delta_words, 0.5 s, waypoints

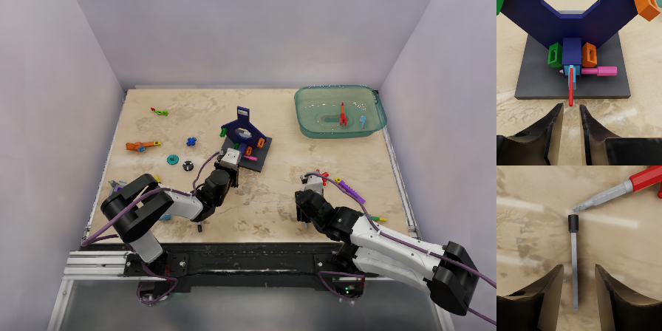R 194 897 337, -11 71 70, 99 -1 16, 37. L -48 878 484, 30 27 91, 95 0 -31, 19. Camera 954, 0 87 48, 100 0 0

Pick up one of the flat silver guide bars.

R left 8 down 19 away 17 tipnear 12 ccw 1 tipright 2 close 8 L right 0 close 1
